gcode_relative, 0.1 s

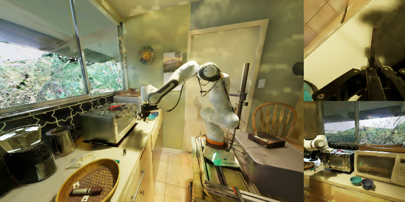R 581 9 359, 16 -12 -98, 57 82 0, 6. Camera 197 759 733, 36 -91 -22, -93 -36 -3

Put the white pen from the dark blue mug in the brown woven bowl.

G91 G1 X0.5 Y25.9 Z-0.9 A0.0 B0.0 C3.3 S0.1
